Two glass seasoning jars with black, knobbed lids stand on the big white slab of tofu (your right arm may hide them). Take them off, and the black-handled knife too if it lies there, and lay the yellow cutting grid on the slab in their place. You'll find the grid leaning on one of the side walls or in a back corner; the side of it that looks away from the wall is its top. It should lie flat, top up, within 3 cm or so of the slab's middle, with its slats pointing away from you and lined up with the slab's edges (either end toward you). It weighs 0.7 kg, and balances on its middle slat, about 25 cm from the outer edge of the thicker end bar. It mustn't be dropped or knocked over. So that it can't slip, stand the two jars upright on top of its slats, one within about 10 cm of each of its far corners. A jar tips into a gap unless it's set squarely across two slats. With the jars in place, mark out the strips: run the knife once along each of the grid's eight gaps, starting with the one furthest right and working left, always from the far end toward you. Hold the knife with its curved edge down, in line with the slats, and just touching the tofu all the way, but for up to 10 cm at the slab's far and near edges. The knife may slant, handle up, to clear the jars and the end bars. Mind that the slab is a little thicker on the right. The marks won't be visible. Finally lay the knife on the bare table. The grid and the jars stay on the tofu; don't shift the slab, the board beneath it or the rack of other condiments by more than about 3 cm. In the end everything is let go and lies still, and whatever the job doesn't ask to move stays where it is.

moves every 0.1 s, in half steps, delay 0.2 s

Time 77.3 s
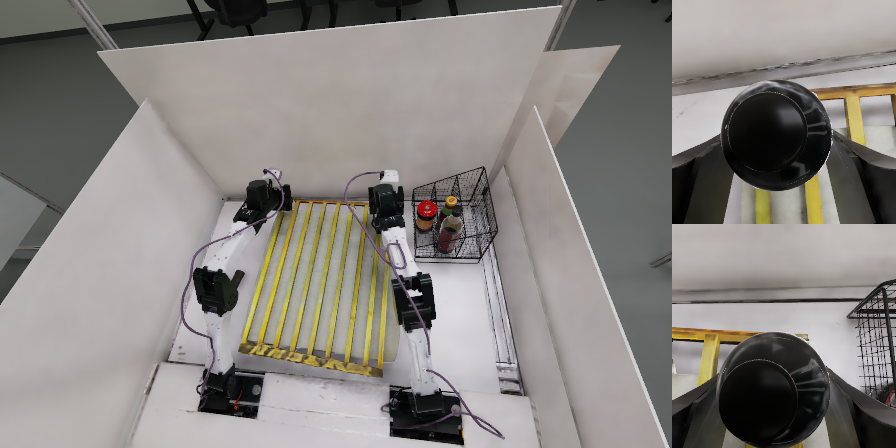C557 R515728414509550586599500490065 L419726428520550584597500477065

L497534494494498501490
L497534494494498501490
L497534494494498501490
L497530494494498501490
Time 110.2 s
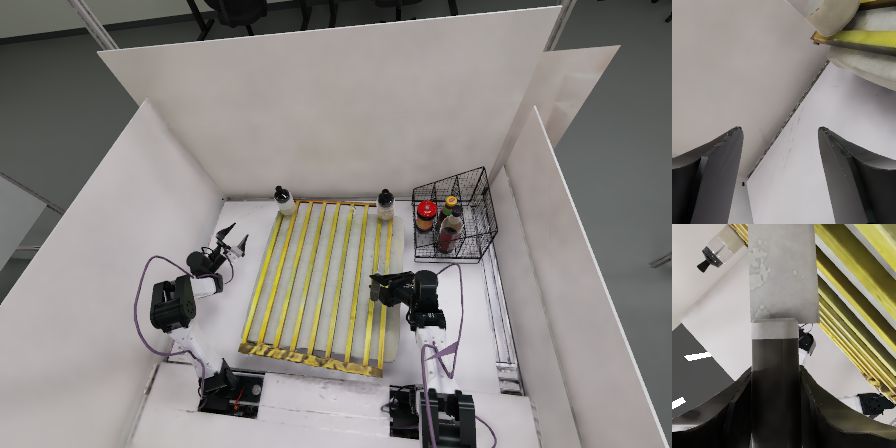C557 R499720333440548564488574434032 L379731398564494577554575462060

R490556393464498505490
R490556393462498506490
R489556391462498504490
R489556389462496504490
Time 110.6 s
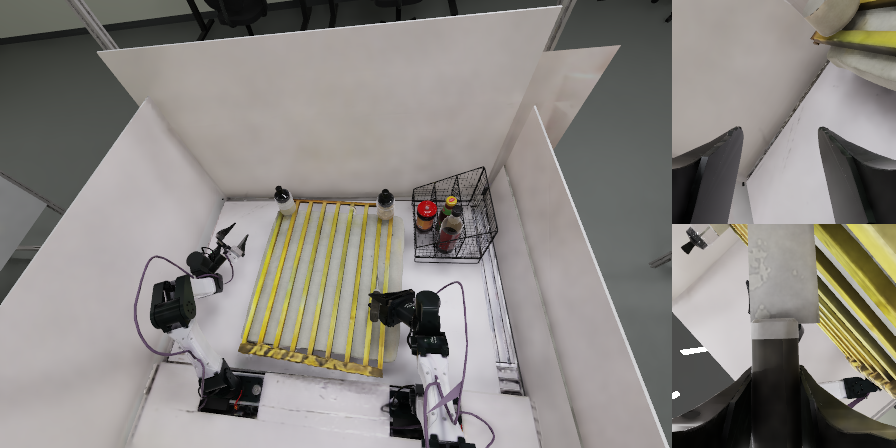C557 R497721319439547563489574434032 L379731398564494577554575462060

R489556391462494504490
R491554388462492504490
R489550387462490504490
R491546390464490503490
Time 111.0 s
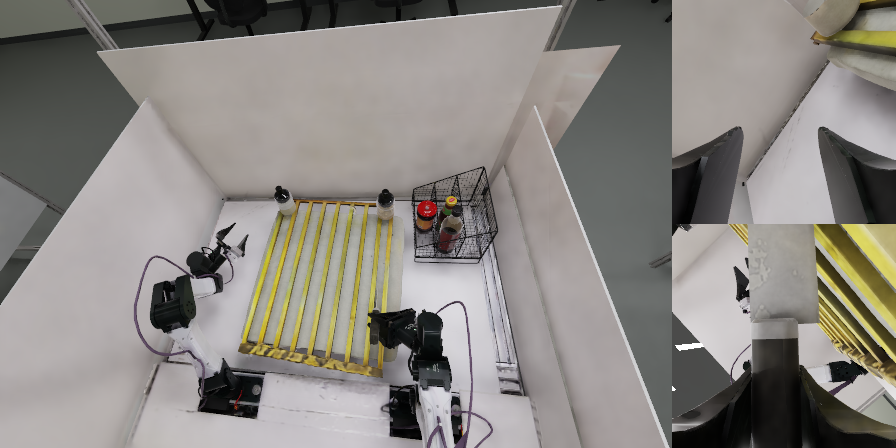C557 R496721304437547562491575434032 L379731398564494577554575462060

R491536390468488501490
R491526390470486501490
R490516393472486501490
R495512408464496498490
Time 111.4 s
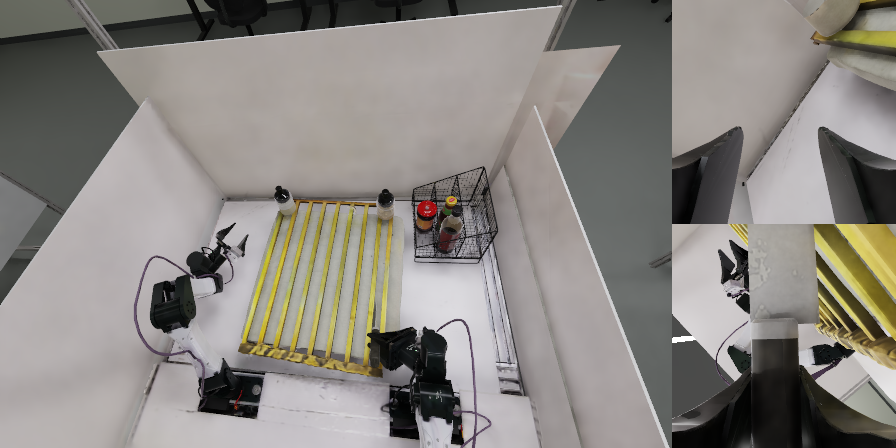C557 R496721291435547560495576435031 L379731398564494577554575462060

R499512426459504496490
R495474450453502495490
R493436469451498493490
R492416479445492491490
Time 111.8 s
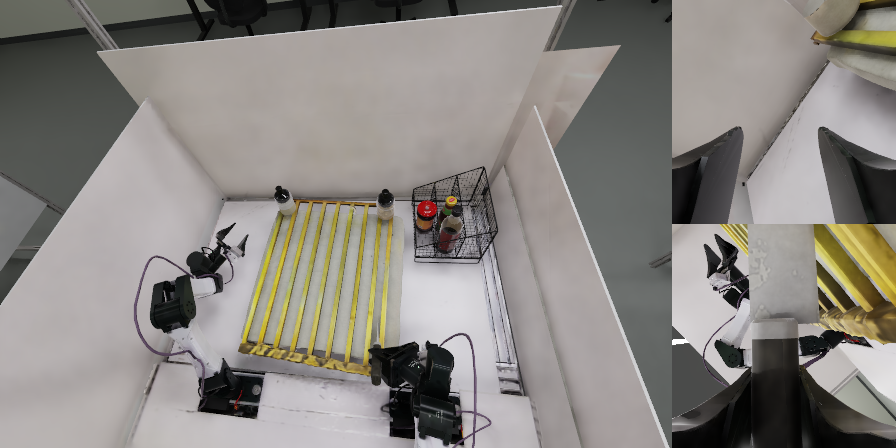C557 R496720282437552557497572431031 L379731398564494577554575462060

R497408490445492489490
R503420506453496489490
R503426510461494490490
R503438532483496494490
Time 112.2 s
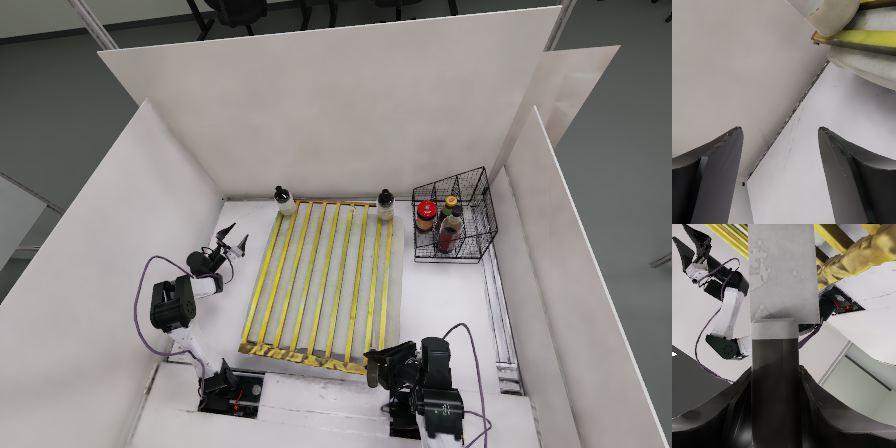C557 R493705280435565540505556417031 L379731398564494577554575462060

R505448552502500498490
R507468572514502499490
R508476586522504500490
R510488602518506502490
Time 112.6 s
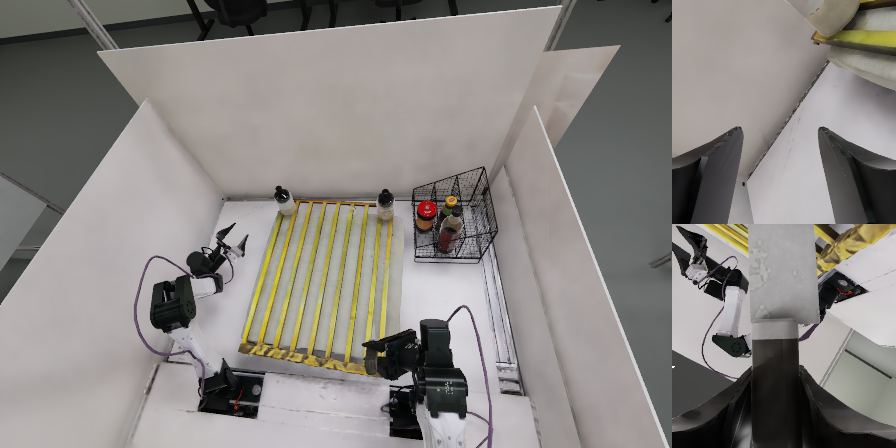C557 R493697284435567536507552415031 L379731398564494577554575462060

R511502611512510503490
R513516611505512506490
R509522614502514504490
R505520616504516502490
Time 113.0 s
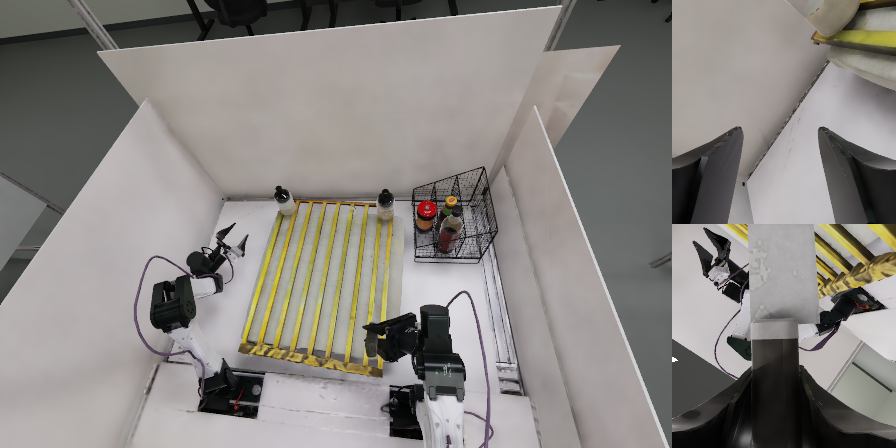C557 R495696297436564543504559419031 L379731398564494577554575462060

R503514614508516499490
R497510617512514499490
R495510617514512499490
R493506615516512498490
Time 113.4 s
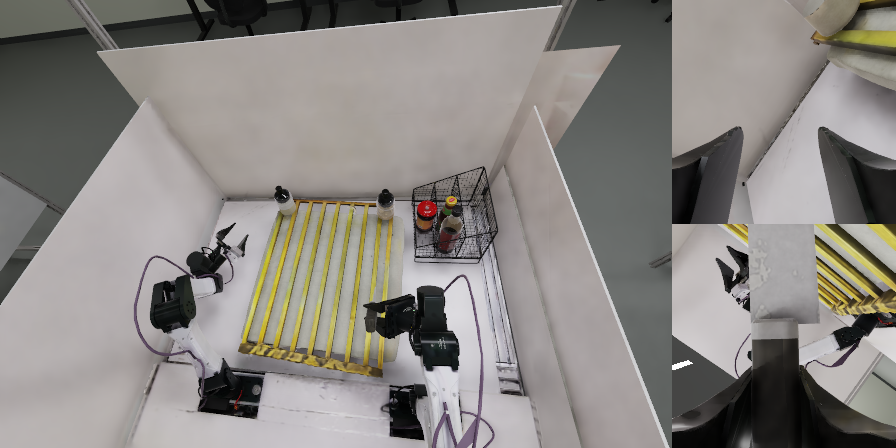C557 R495699311437562547498559419032 L379731398564494577554575462060

R491498617518512500490
R489492618520512500490
R490486620522512500490
R490480622526512499490
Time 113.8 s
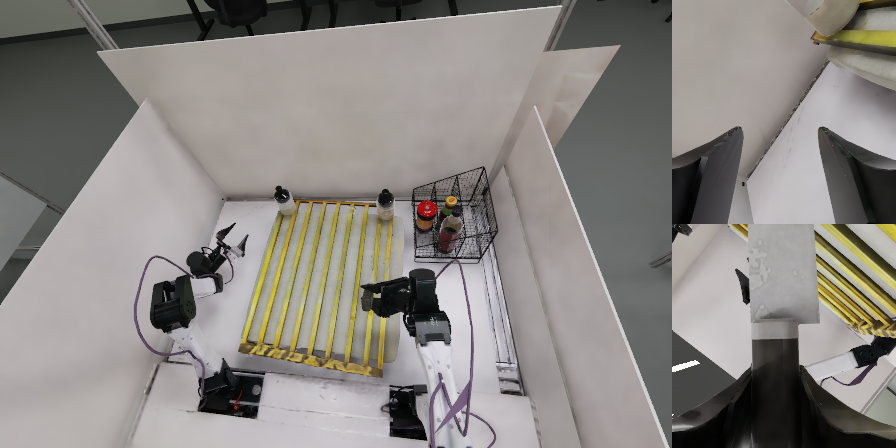C557 R493701325438559552496563423032 L379731398564494577554575462060

R490472626528512501490
R490464626530510501490
R492468627530510501490
R492474627528510501490
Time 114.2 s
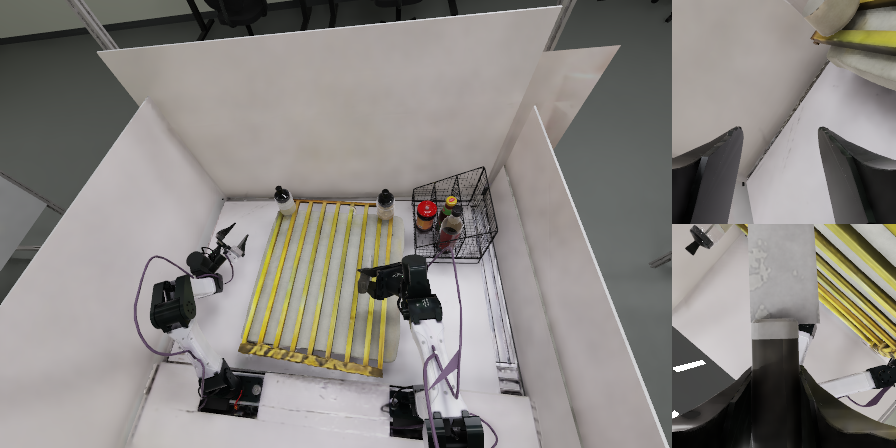C557 R491702338440556557493568427032 L379731398564494577554575462060

R494480623528510501490
R502488622526510501490
R508492622526512499490
R511492615524512500490
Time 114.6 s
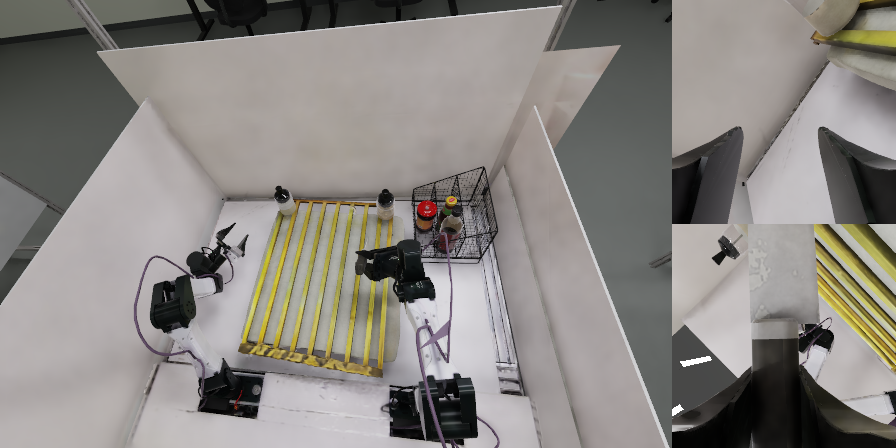C557 R490704352441551562490573432032 L379731398564494577554575462060

R514502605522510500490
R515508591518508500490
R516510579516508498490
R514500563514508499490
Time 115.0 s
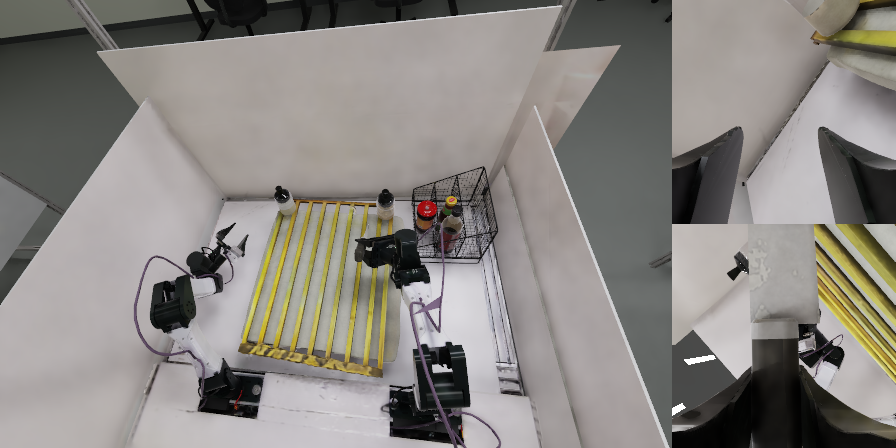C557 R490708364442548566489575435032 L379731398564494577554575462060

R511498549514506499490
R508496543514506499490
R510504541512506499490
R510512539508506499490
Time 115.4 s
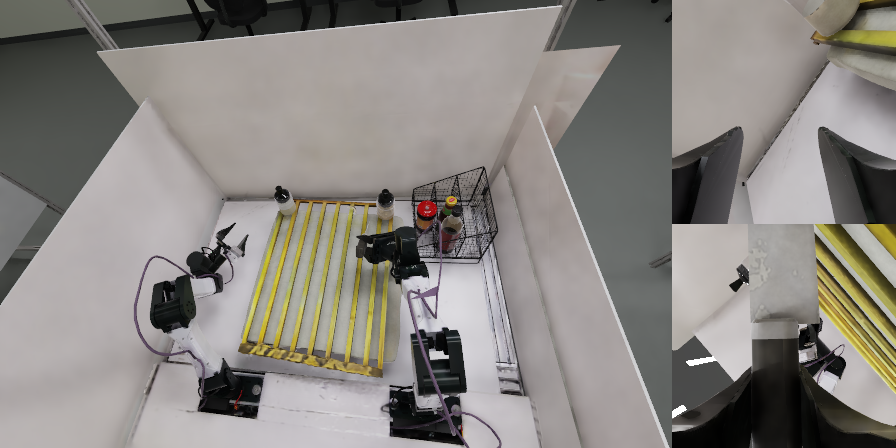C557 R491711367442547567488576437032 L379731398564494577554575462060

R509518535506506497490
R509520533506506497490
R509522531506504497490
R509524529504504498490
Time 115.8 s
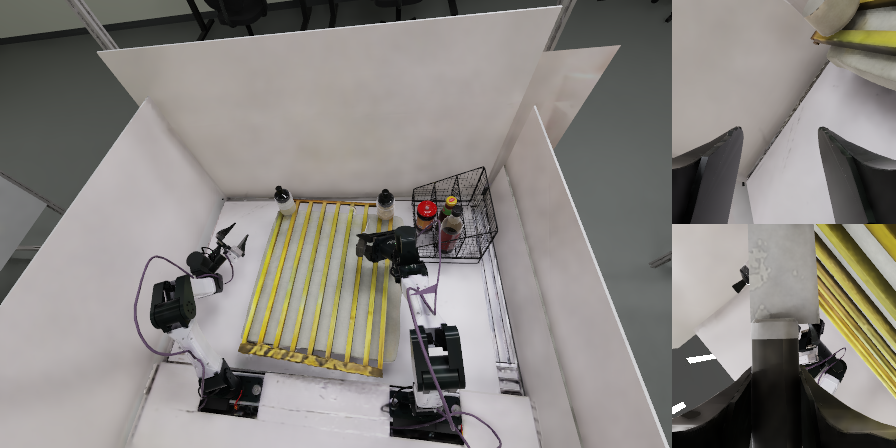C557 R491712369442546567488577438032 L379731398564494577554575462060

R509524527
R510520523
R510514523504504498490
R510512521504504498490
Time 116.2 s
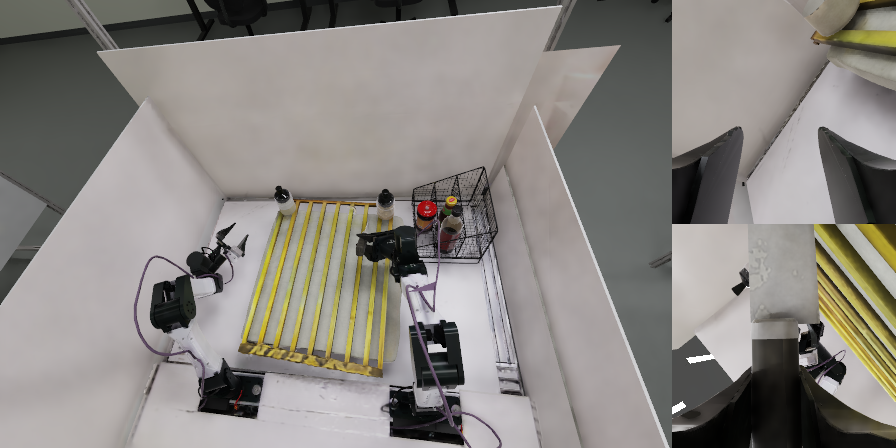C557 R491714370442546567488577438032 L379731398564494577554575462060

R508514521504504498490
R508514521
R508512519
R507506513
R505496510
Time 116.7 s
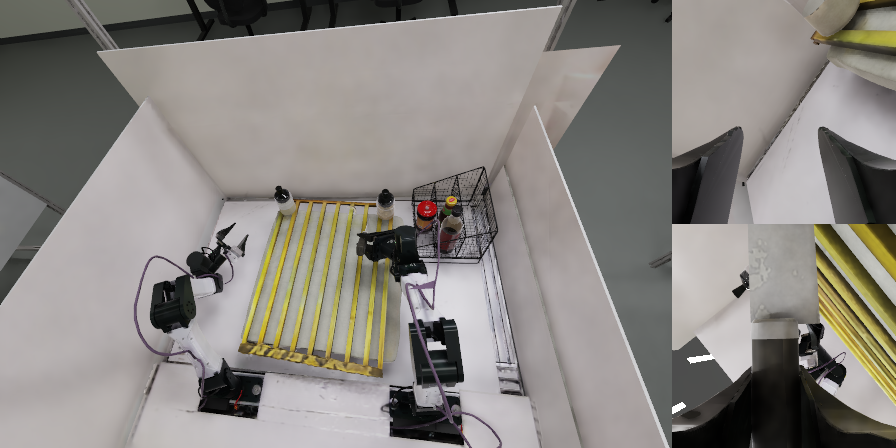C557 R491716371442546568488577438032 L379731398564494577554575462060

R503490506
R500492504
R500494502
R500494502
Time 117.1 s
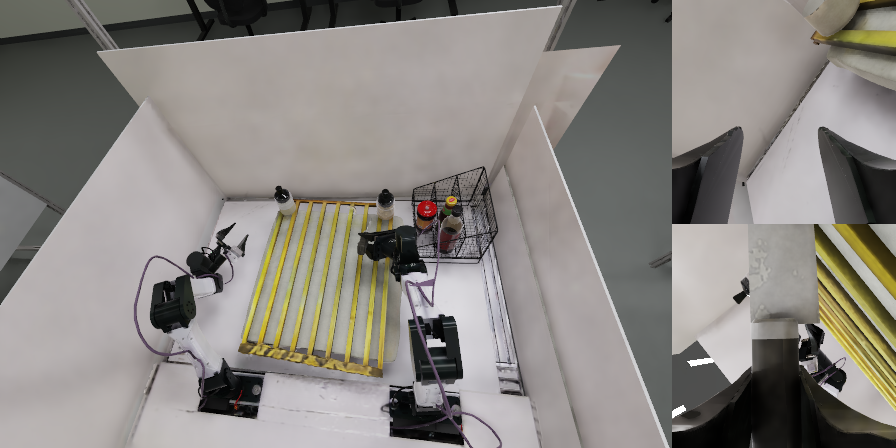C557 R492716372444545569488578439032 L379731398564494577554575462060

R498494500
R498494500
R498494500
R498494500
R498494500
R498494500
R498494500
R498496500
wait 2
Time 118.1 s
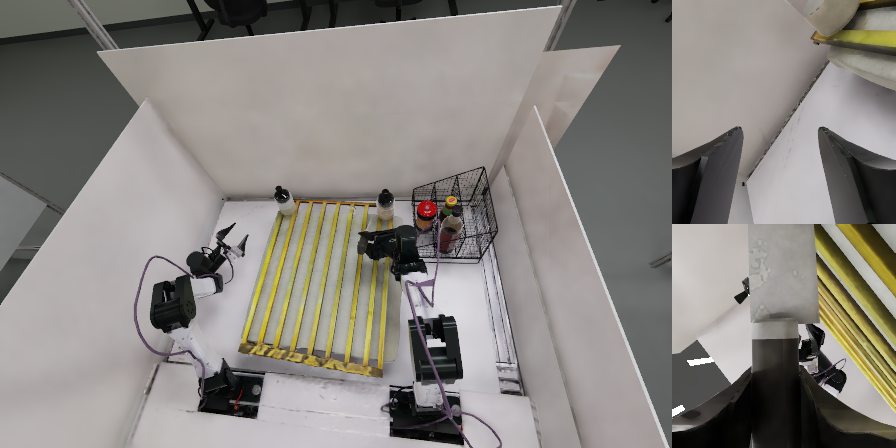C557 R492716373444545569488579439032 L379731398564494577554575462060

hold
R502530502500502502490
R505558506502504502490
R505564506
R503588492488506501490
R504592480480506502490
R500556458484506502490
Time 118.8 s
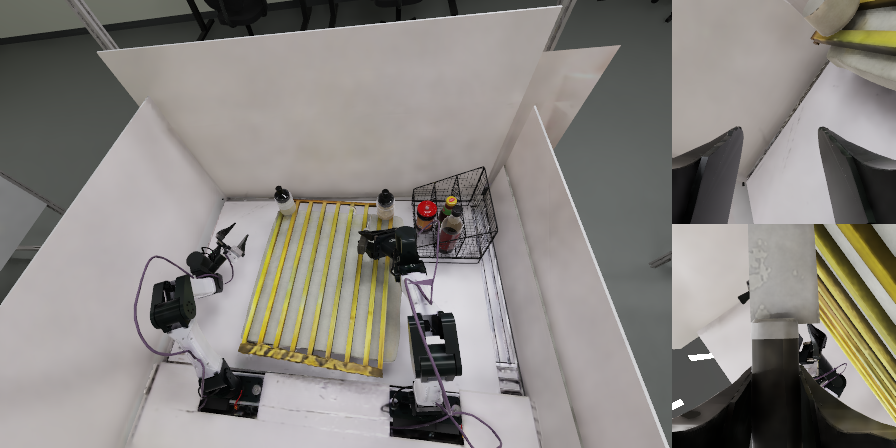C557 R493720374444543571488581442032 L379731398564494577554575462060

R496526442490504503490
R490522419488502503490
R484528397484500506490
R478532394482498506490
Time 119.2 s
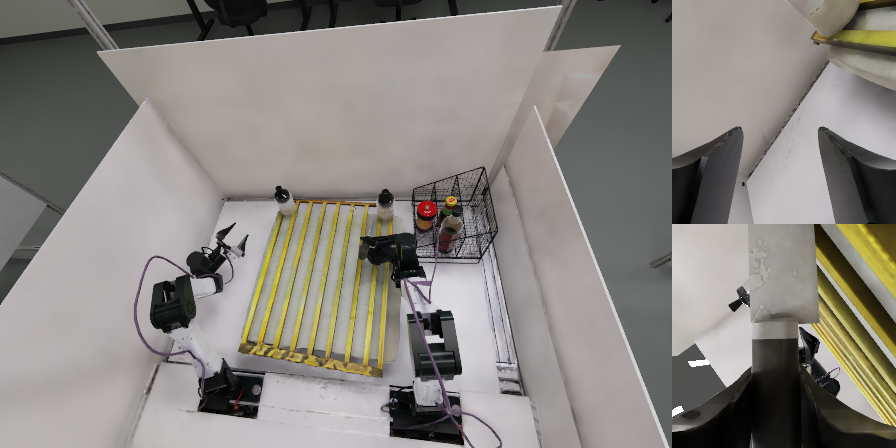C557 R493723369446544572487580441032 L379731398564494577554575462060

R479538391480500504490
R483542391478500504490
R487546391478502502490
R491556388472502503490
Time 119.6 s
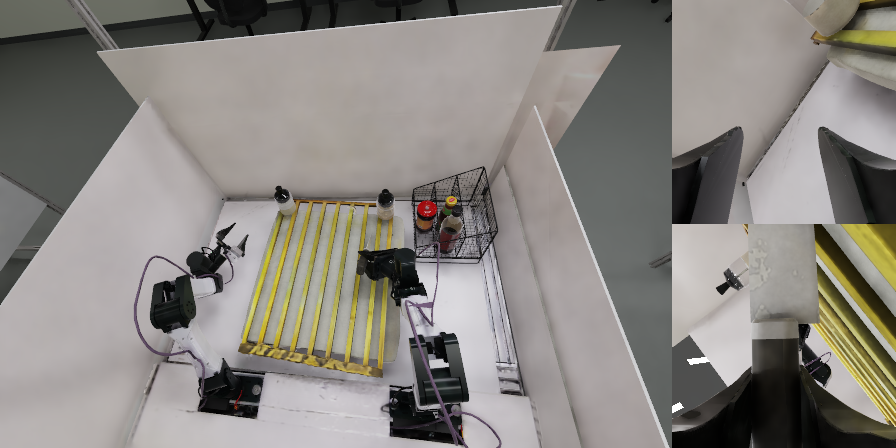C557 R490722356445544571487579440032 L379731398564494577554575462060

R493564388468504501490
R493572390464504500490
R493574384464504500490
R492574380466504497490
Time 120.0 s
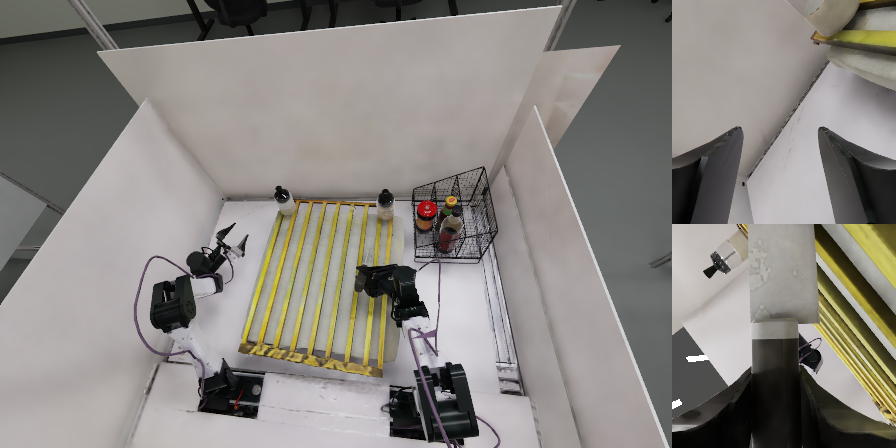C557 R489722342444544570487579440032 L379731398564494577554575462060

R495576382466504497490
R497578382466506497490
R499578386465506495490
R501580387465506495490
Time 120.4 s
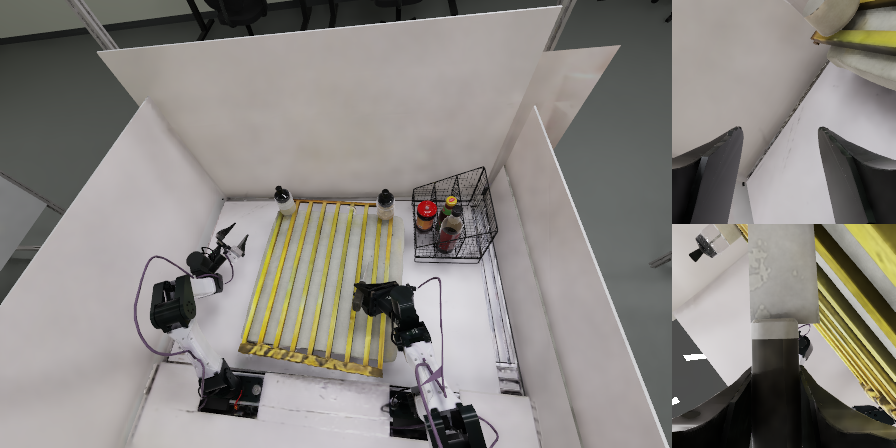C557 R487722328444545570487578439032 L379731398564494577554575462060

R503582387465502491490
R505586389467500487490
R506588393468500485490
R505584391470496481490
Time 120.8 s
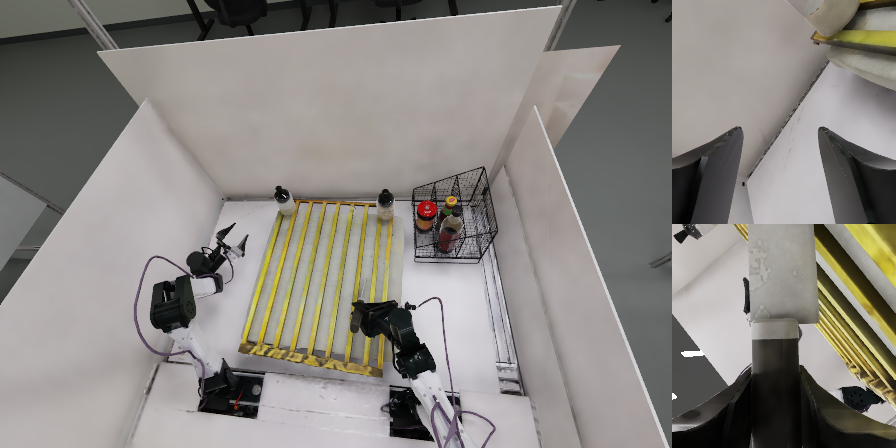C557 R485722313443545568488578438032 L379731398564494577554575462060

R510580393472494479490
R513578402474494476490
R515566408478490476490
R516556412481488474490
